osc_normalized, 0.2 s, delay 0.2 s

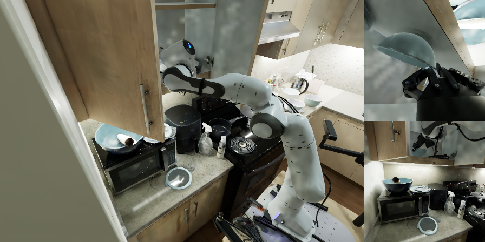R 823 290 717, 82 28 -50, -50 77 -40, 18. Camera 0 730 1061, 60 -55 -58, -67 -74 0

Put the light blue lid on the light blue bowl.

[0.000, 0.000, -0.005, 0.000, 0.000, 0.000, -0.02]
